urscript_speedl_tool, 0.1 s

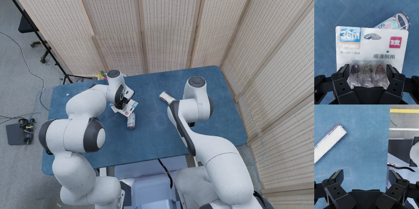R 157 928 424, 2 100 -3, 14 -3 -99, 85. L -239 1094 605, 0 100 -1, -48 -1 -88, 66. Camera 1224, -1 88 48, 100 1 0

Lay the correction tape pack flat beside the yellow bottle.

speedl(in_tool([0.000, 0.000, 0.000, 0.00, 0.00, 0.00]), a=5) # right
rq_move(0) # right
speedl(in_tool([-0.097, 0.079, 0.004, 0.00, 0.00, 0.00]), a=5) # left
rq_move(175) # left
